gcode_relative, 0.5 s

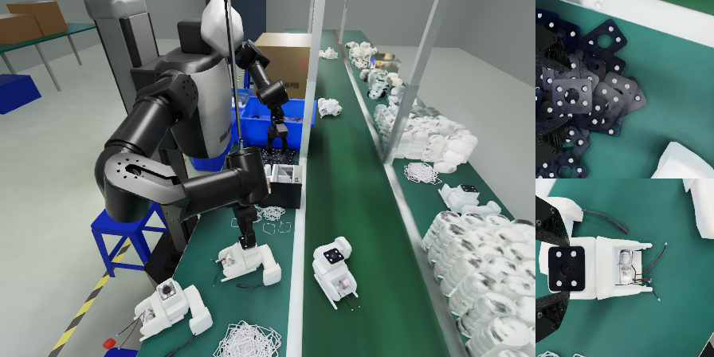R 208 -304 125, 1 0 -100, -49 87 0, 53. L 242 340 46, 2 -1 -100, -94 -34 -2, 53. Camera 347 -840 819, -10 78 -62, 99 13 0

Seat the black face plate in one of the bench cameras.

T1 G91 G1 X0.4 Y-0.9 Z-2.8 A0.0 B0.0 C0.0 S45.9
T2 G91 G1 X0.3 Y0.3 Z-9.4 A-0.2 B-1.0 C0.1 S53.0
